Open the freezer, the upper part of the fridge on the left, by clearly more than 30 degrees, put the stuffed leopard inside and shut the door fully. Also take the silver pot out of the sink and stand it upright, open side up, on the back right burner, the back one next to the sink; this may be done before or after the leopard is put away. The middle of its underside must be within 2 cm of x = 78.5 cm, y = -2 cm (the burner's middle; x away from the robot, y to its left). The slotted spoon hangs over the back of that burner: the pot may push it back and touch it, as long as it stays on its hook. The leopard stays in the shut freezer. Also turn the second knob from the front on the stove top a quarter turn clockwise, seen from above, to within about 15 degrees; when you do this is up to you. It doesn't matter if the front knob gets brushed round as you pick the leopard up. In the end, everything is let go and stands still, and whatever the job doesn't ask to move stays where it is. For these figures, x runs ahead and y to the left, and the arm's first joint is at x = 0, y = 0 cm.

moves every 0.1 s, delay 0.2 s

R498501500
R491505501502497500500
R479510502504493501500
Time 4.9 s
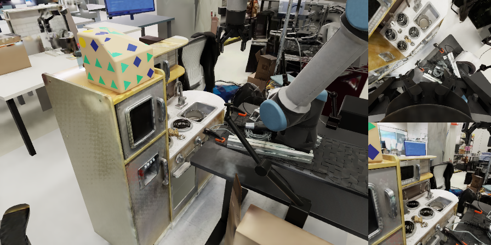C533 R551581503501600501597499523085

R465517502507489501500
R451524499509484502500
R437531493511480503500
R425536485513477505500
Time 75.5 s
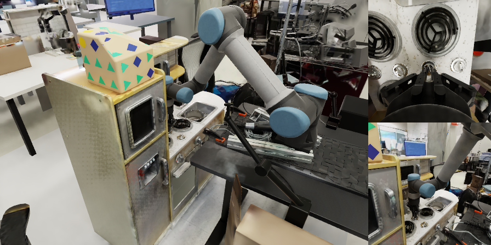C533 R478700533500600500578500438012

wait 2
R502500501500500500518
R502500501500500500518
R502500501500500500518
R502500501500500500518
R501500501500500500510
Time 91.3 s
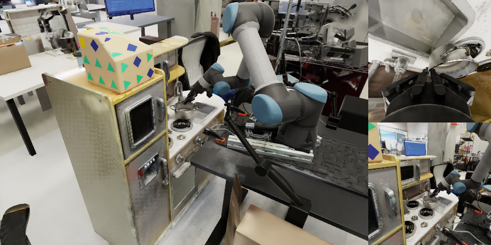C533 R501684584436577504493500400007

R478501487500515499493
R477501488500517499493
R477501488500518500493
R477502489500519500493
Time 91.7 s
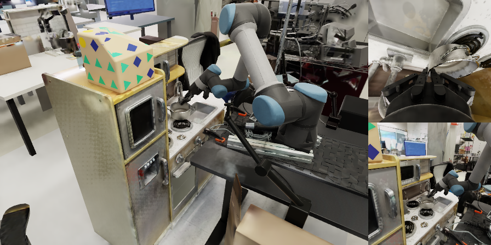C533 R496684581437577512481500402007

R480502490500517500493
R480502491500518500493
R480502491500519500493
R479502490499520500493
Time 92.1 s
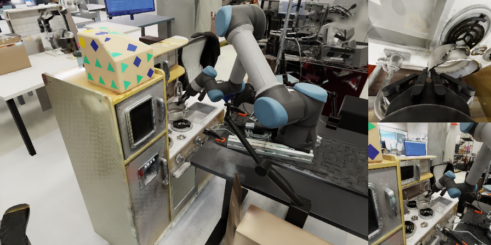C533 R491683579439577520468500405007

R483502492499516500493
R483502492500519500493
R483503493500521500493
R485503494500520500493
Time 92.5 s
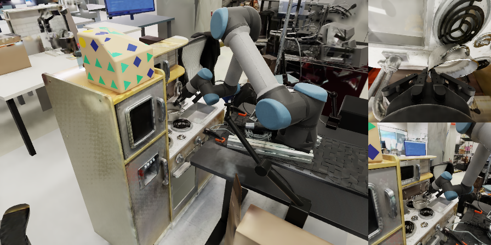C533 R487683577444577530453500412007

R485503495500523500493
R486504495500526500493
R487505496500530500493
R488505496500532500493
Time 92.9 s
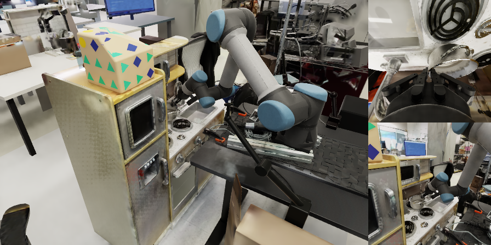C533 R484684576449577538440500420007

R489506496501534500493
R490505496501534500493
R492505496501526500493
R492505497501521500493
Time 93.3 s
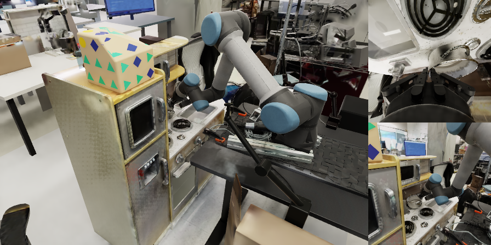C533 R481684576463577551419500441007

R492505498500517500493
R492505498500514500493
R492505498500513500493
R492505498500511500493
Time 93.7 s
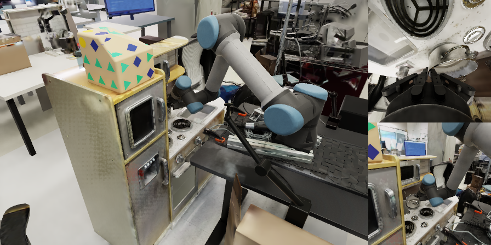C533 R479685575473577558410500457007

R493505499500510500493
R494505499500508500493
R495505499500506500493
R496506499500505500493
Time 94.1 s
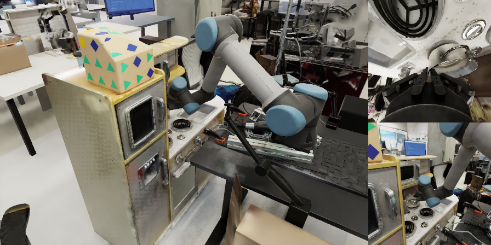C533 R478685575477577560407500465007

R496506498500504500493
R497506498500503500493
R497506498500503500493
R497506498500503500493
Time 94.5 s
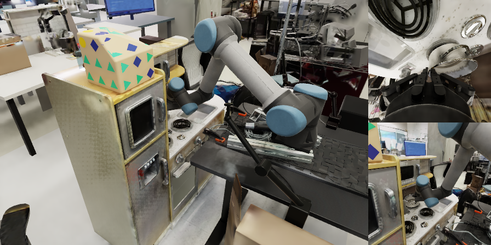C533 R477686575480577561405500469007

R496506499500503500493
R497507499
R497507499
R498507498
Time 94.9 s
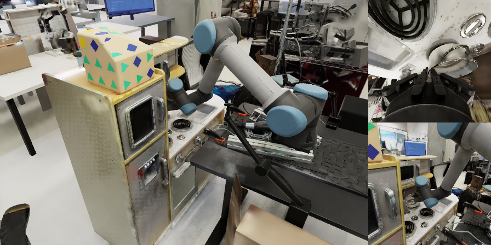C533 R476687575481577561404499471007

R499507498
R499507498
R499507498
R499506498
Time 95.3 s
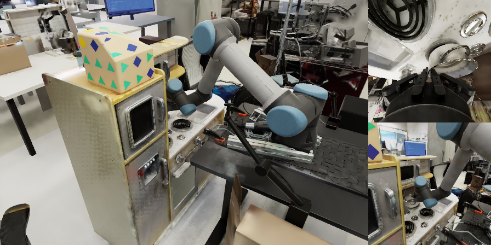C533 R476688576482577562404499472007

R499505498
R499505498
R499505498
R500504498
R500503498
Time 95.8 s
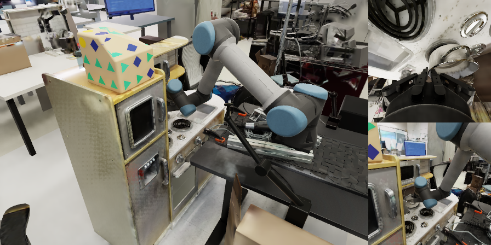C533 R476688576482577562404499472007

R500503498
R500503498
R500503498
R501503498
R501503498
R501503498
R501503498
R501503498
R501503498
R501503498499500499528
R501503498499500499528
R501503498499500499528
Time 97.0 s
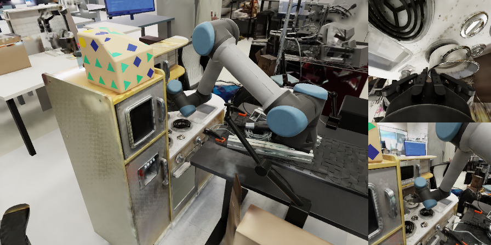C533 R475688576482576562404499472007

R501503498499500499528
R501502498499500499523
R500501499500500500507
hold
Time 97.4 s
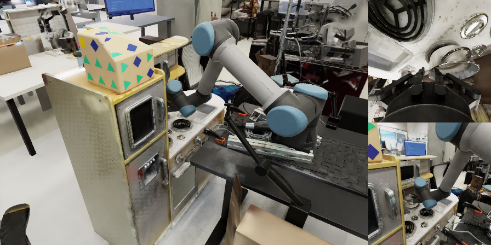C533 R476689575482577562404500472032

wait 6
R502495497
R503490493
R504486490
R503481488
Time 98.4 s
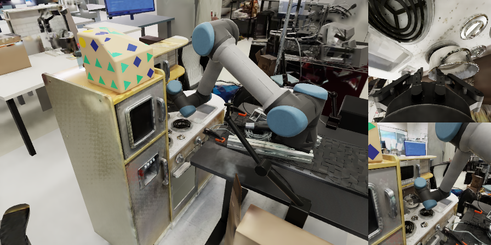C533 R476689575482577562404500473035

R503479487
R503477486
R503477486
R503480488
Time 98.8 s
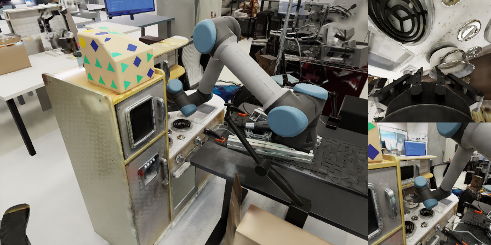C533 R477686571482577562404500473035

R504482487
R505483486
R506483485
R507482484
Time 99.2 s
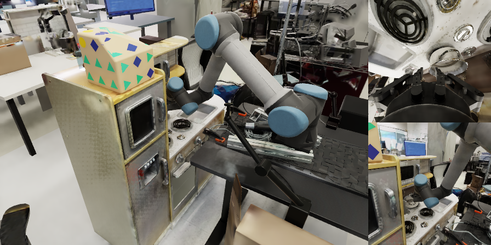C533 R478682568482577562404500473035

R507482483
R507482483
R507482482
R506484486
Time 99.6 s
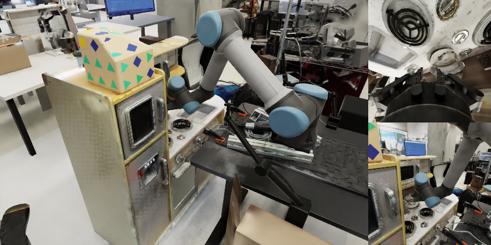C533 R480679565483577561404500473035

R504487490
R502491494
R501493498
R500495499
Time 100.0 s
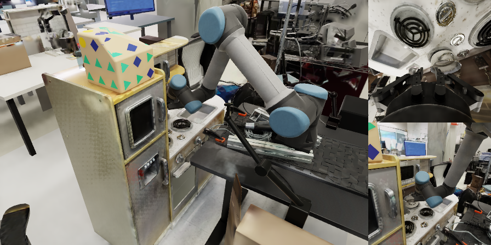C533 R482676561483577561404500473035

R499495500
R499495501
R499496501
R499497501
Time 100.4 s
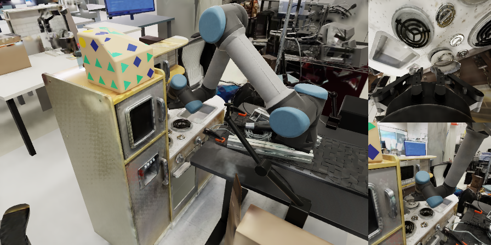C533 R482676560483577562404500473035

hold
hold
hold
hold
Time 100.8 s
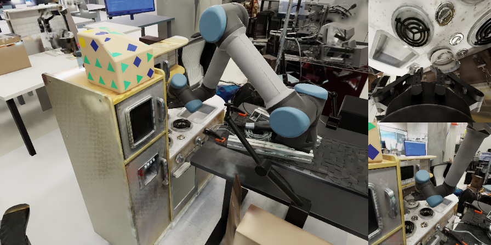C533 R482674560482577562404500473035

hold
hold
hold
hold
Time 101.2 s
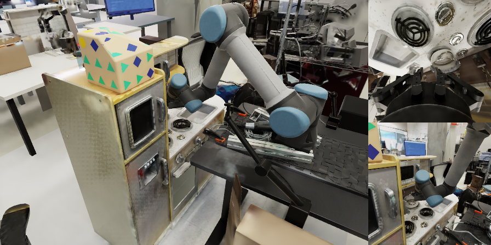C533 R482674560482577562404500473035

hold
hold
hold
hold
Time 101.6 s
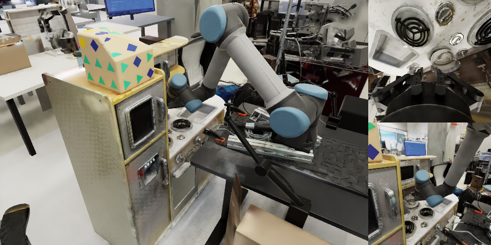C533 R482674560482577562404500473035

hold
hold
hold
hold
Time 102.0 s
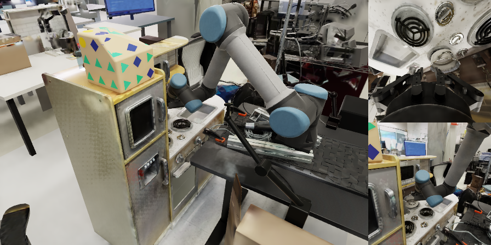C533 R481674561482577562404500473035

done
